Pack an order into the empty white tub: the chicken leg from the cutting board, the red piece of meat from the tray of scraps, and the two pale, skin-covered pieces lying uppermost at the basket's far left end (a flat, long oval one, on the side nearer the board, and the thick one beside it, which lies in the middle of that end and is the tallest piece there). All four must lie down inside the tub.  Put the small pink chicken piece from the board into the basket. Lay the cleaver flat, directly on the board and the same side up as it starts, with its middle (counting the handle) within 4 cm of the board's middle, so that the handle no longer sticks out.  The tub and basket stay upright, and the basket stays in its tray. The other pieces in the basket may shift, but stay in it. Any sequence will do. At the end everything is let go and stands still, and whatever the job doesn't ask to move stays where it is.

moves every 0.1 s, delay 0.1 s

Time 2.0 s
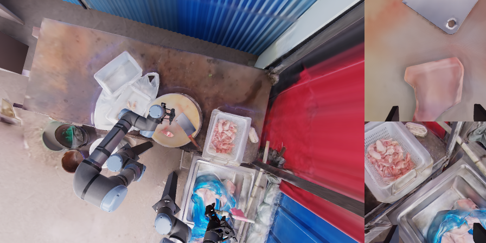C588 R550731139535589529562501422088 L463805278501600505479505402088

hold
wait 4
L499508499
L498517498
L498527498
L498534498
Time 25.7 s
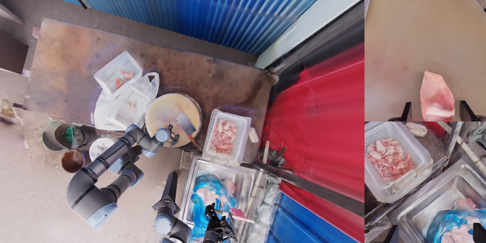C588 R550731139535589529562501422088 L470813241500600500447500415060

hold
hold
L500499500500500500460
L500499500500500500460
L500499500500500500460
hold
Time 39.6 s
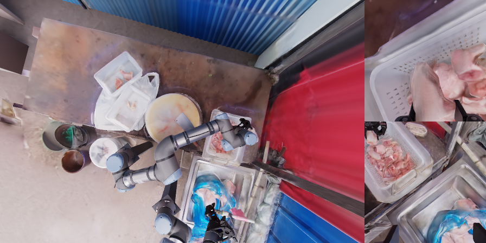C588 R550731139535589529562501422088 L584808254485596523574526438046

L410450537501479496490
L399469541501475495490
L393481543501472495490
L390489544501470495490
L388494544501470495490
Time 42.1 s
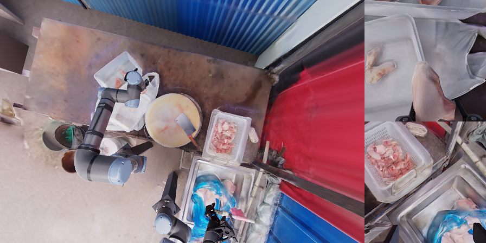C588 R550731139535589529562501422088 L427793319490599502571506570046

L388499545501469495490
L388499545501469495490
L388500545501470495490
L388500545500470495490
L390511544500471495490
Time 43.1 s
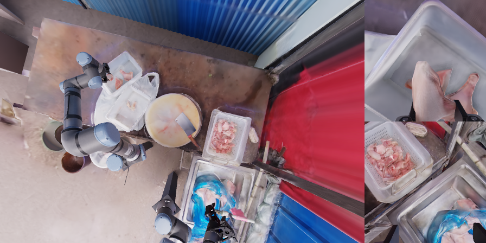C588 R550731139535589529562501422088 L360803347500600499518501598046

L477594508501497500490
L488589503
L494568501
L497551500
L498532500
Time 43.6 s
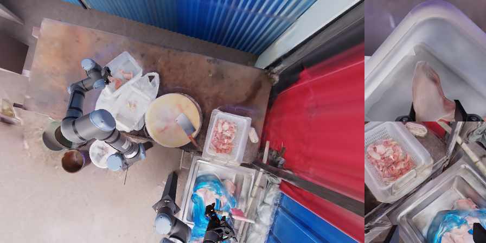C588 R550731139535589529562501422088 L353829350500600500514500599046

L499518500
L499509500
L499504500
L499502499
hold
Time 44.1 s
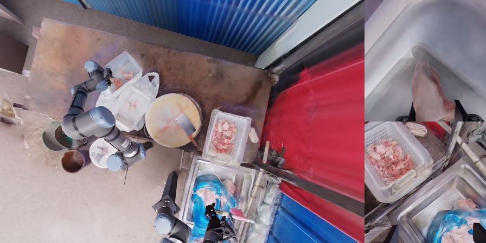C588 R550731139535589529562501422088 L353835350500600500514500599046

hold
hold
hold
hold
L500498501500500500516
L500498501500500500516
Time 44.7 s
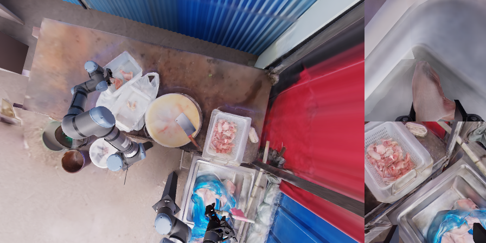C588 R550731139535589529562501422088 L353835349500600500514500599046

L500498501500500500516
L500498501500500500516
L500498501500500500516
hold
hold
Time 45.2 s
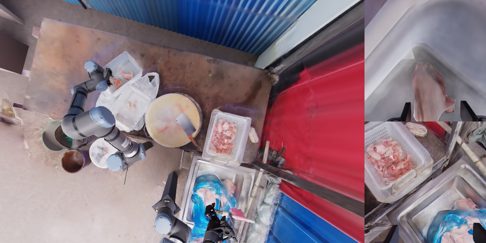C588 R550731139535589529562501422088 L353835350500600500514500599062

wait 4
L500490500
L500479500
L500457500
L500438500
L505420497
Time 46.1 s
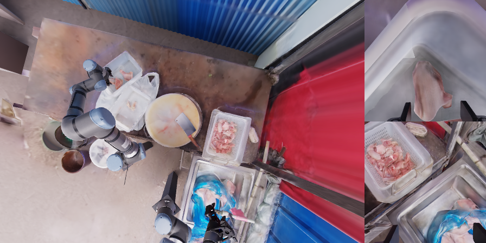C588 R550731139535589529562501422088 L353832350500600500514500599062

L509407493
L524408483500502500500
L537412473500504500500
L555431460500507500500
L568448450500509500500
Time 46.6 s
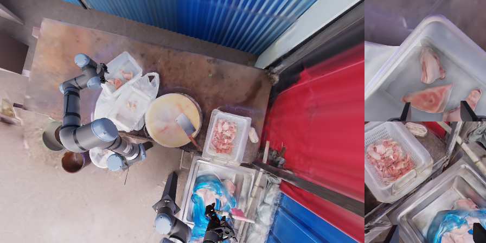C588 R550731139535589529562501422088 L357804347500600500515500599062

L579469442500511500500
L585483437500512500500
L588492435500513500500
L589497434499513500500
L589500434500513500500
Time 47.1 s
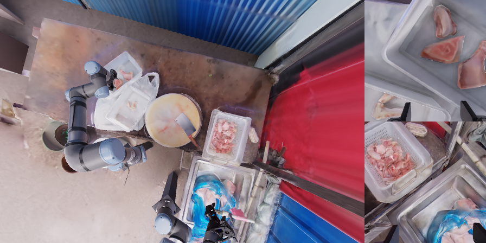C588 R550731139535589529562501422088 L381794330500600500526500596062

L589501434500513500500
L589502434500513500500
L589502434500513500500
L590502433500513500500
L590501433499513500500
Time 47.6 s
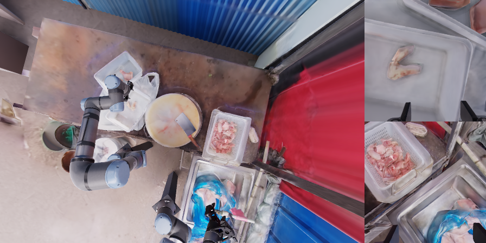C588 R550731139535589529562501422088 L405793312500600500538500592062

L590501433499513500500
L589501433499513500500
L589501433499513500500
L589502433500513500500
L589502433500513500500
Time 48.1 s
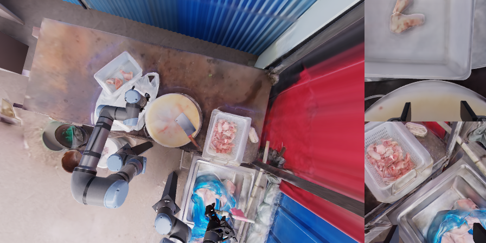C588 R550731139535589529562501422088 L433793293500600500550500586062

L589502433500513500500
L589501433500513500500
L589501433500513500500
L590501434500513500500
L590501434500513500500
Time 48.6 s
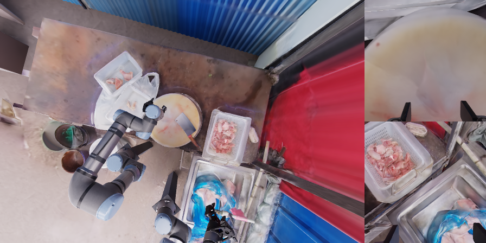C588 R550731139535589529562501422088 L462793271500600500563500578062

L590501434500513500500
L590501434500512500500
L590502434499512500500
L591502434499512500500
L586506437499510500500
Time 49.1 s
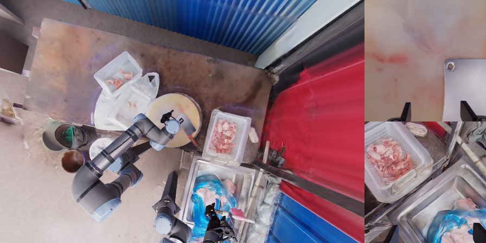C588 R550731139535589529562501422087 L490793251500600500573500569062

L581510439499509500500
L564518452500506500500
L548525464500504500500
L530522477
L517517487
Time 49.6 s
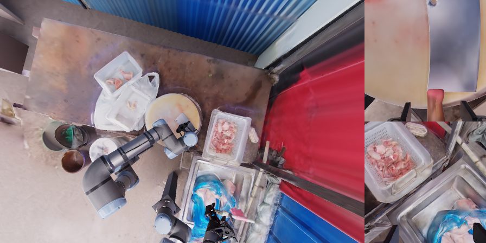C588 R550731139535589529562501422087 L511796235500600500578500563062

L509511494
L504507497
L502504499
L501503500
hold
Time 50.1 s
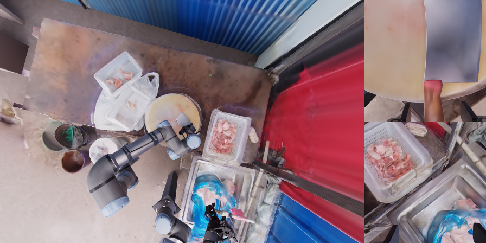C588 R550731139535589529562501422087 L515800233500600500578500562062

hold
hold
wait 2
L498508501500500500494
L497517502500500500494
L497528502500500500494
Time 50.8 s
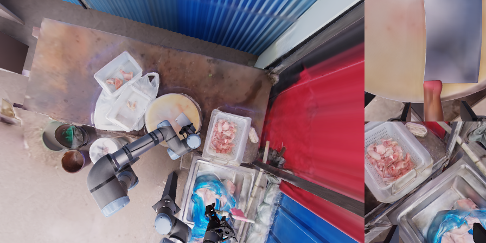C588 R550731139535589529562501422087 L515800233500600500578500562062

L497537501
L498535501
L499530500
L499521500
L499513499
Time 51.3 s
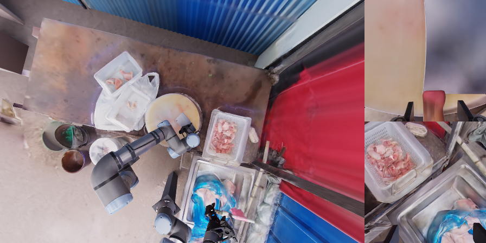C588 R550731139535589529562501422087 L514808233500600500578500562056

L499507499
L499504499
L499502499
hold
hold
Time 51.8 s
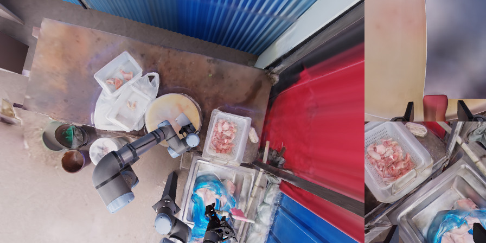C588 R550731139535589529562501422087 L514812233500600500578500562056

hold
hold
L500499500500501500460
L500498500500501500460
L500498500500501500460
hold
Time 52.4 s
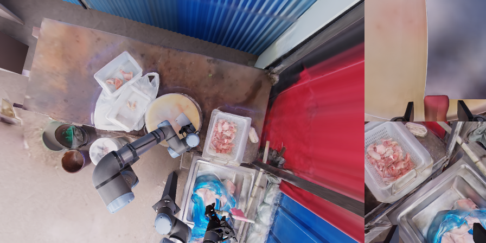C588 R550731139535589529562501422087 L514812233500600500579500562056

L501498501500500500460
L501498501500500500468
L501499501500500500470
L501499501500500500470
L501500500500500500470
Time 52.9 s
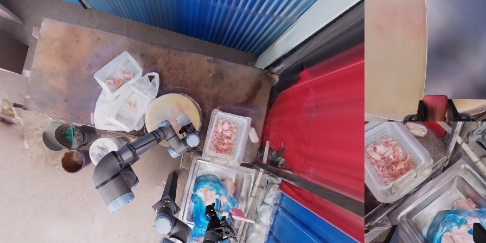C588 R550731139535589529562501422087 L514812233500600500579500561031

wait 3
L496491502502500501490
L493482504503500502490
L478479514506500505490
L464478523509500507490
L448485533512500509490
L436491541514500511490
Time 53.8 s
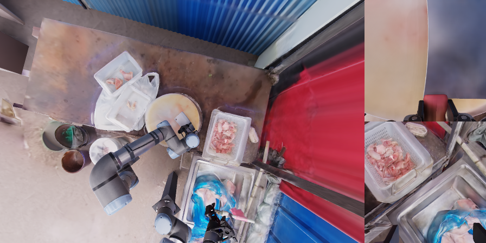C588 R550731139535589529562501422087 L512808235497600503579500561031

L428497545513500510490
L425500547511500509490
L434509541507500506490
L443518535504500504490
L460522524502500502490
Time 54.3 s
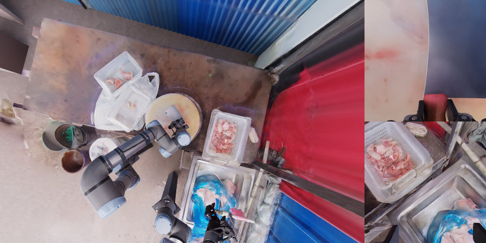C588 R550731139535589529562501422087 L492806248488598516579500561031

L474523515
L485518508
L492512504
L495508501
L497505500
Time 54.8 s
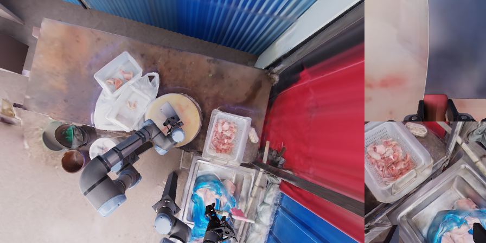C588 R550731139535589529562501422087 L483811254486598518579500561031

L498503500
L498502500
L499502500
hold
hold
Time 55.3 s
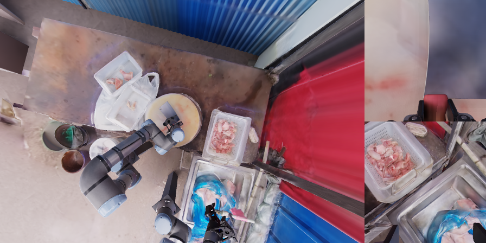C588 R550731139535589529562501422087 L482812254486597517579500561031

hold
hold
hold
L500499500500500500522
L500499500500500500522
L500499500500500500522
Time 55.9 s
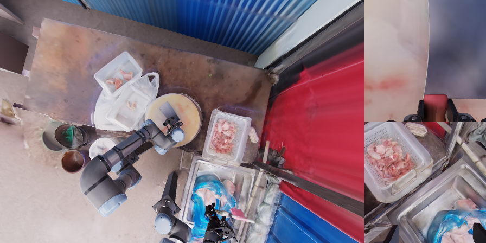C588 R550731139535589529562501422087 L482813254486597517579500561031

L500499500500500500522
L500499500500500500522
L500499500501500500507
hold
hold
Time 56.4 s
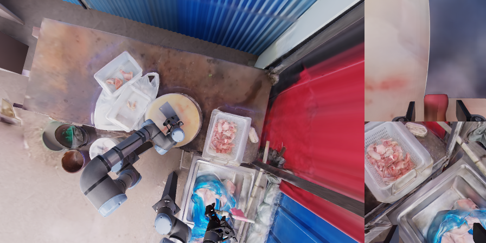C588 R550731139535589529562501422087 L482813254486597517579501561053

hold
hold
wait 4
L501489500
L502478500
L512463500499501500500
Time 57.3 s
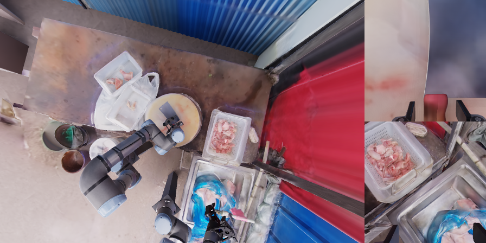C588 R550731139535589529562501422087 L482812254486597518579500561052

L524452500
L547455498499505499500
L566462497499509499500
L585475496498512499500
L597486495498514499500
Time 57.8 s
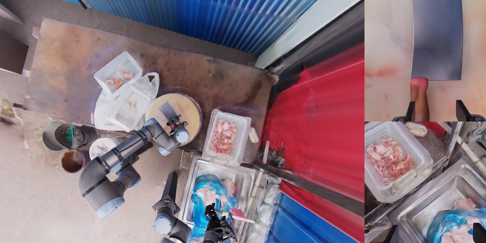C588 R550731139535589529562501422087 L489801254487597518580500559052

L605493495498515499500
L609497495498516499500
L611500494498516499500
L612501494497516499500
L612502494497516499500
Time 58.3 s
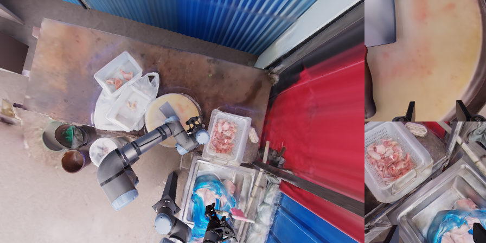C588 R550731139535589529562501422087 L523797253491598518589500545052

L613502494497516500500
L612507494498516500500
L610512494498516500500
L599530494498516499500
L588546495498515499500
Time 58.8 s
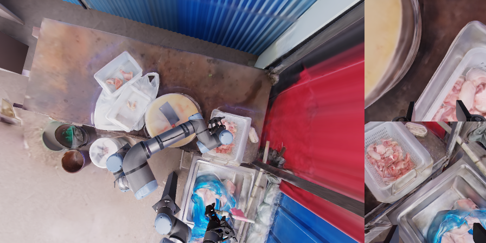C588 R550731139535589529562501422087 L556798251495598517595500530052

L566564496498512499500
L548577497499508500500
L530574498499505500500
L517568499
L509548499
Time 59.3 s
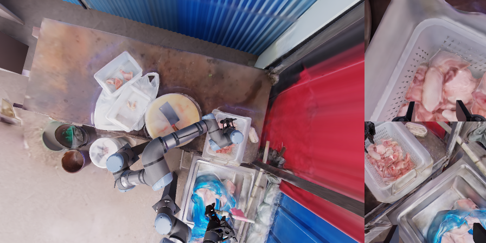C588 R550731139535589529562501422087 L575813250497599516598500519052

L504532500
L501519499
L500511499
L500507499
L500505499
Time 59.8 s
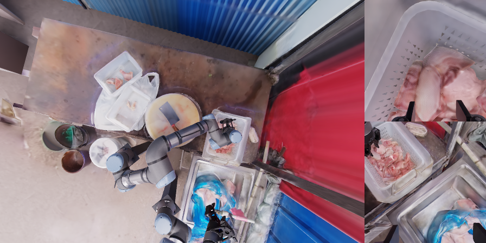C588 R550731139535589529562501422087 L577824250497599516598500518052

L500504500
L500502500
hold
hold
hold
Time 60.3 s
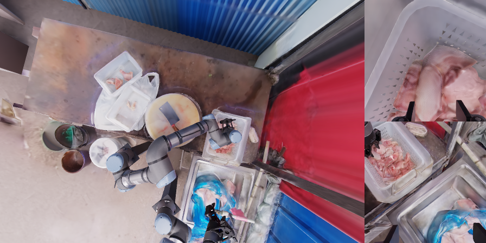C588 R550731139535589529562501422087 L577826250497599515598500518052

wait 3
L499504500
L498509499
L498515499
L498521499
L498522499
L499521499
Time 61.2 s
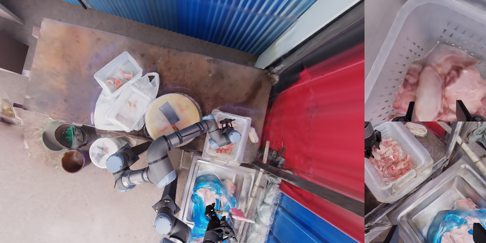C588 R550731139535589529562501422087 L577828250497599515598500518052

L500517500
L502513500
L504509500
L507506501
L508503501
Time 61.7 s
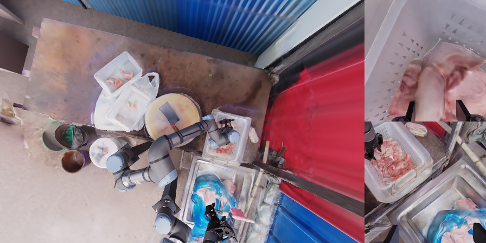C588 R550731139535589529562501422087 L577832250497599515598500518052

L507503501
L502502500
L499501499
L494502498
L491503497
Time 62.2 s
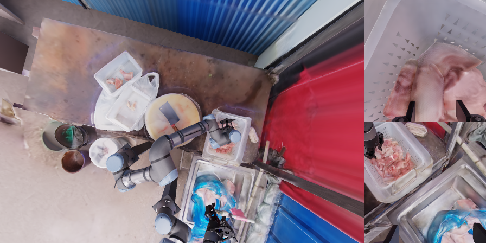C588 R550731139535589529562501422087 L579833250497599515598500518053

L491504497
L493505498
L497505500
L500505501
L500506501
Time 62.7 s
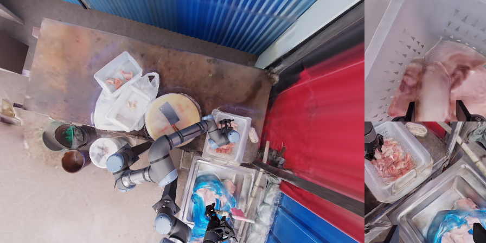C588 R550731139535589529562501422087 L577834249497599515598500518052

L500507501
L500506500
L500506500
L499505500
L499504500
L499504500
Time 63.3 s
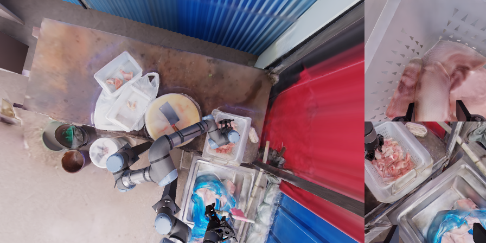C588 R550731139535589529562501422087 L577835249497599515598500518053

L499504500
L499503500
L499503500
L498502500500499500460
L497501499500499500460
L497501499500499500460
L497501499
L497499499500500500460
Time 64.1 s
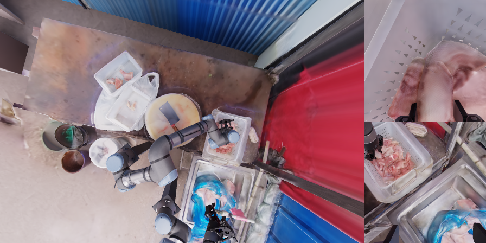C588 R550731139535589529562501422087 L577835249497599516598500518044

L497500499500500500460
L498500499500500500461
L498500499500500500461
hold
hold
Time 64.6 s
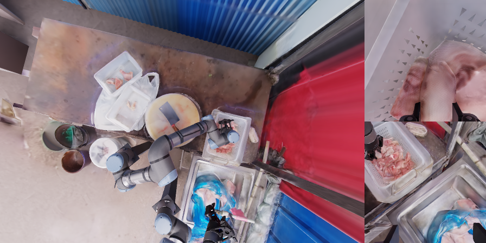C588 R550731139535589529562501422087 L577834249498599516598500518039

L499489499
L499478499
L499455500
L500434500
L496415503
L491403506
L476403516
